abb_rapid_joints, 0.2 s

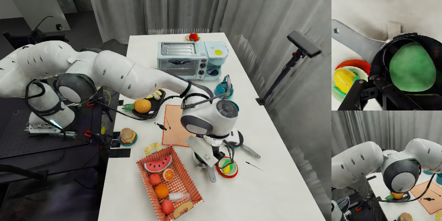R joints -26 68 -3 -49 3 117 -55, 704 -357 61, 0 1 -100, -46 89 1, 74. Camera 463 -626 793, 12 60 -79, 98 -20 -1
MoveAbsJ [-25.7,67.6,-2.6,-48.6,3.3,116.8,-55.3], vmax, fine, tool0;
g_MoveTo 74.2;

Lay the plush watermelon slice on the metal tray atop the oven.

MoveAbsJ [-25.8,62.8,-2.5,-51.2,3.1,114.3,-55.4], vmax, fine, tool0;
g_MoveTo 74.0;
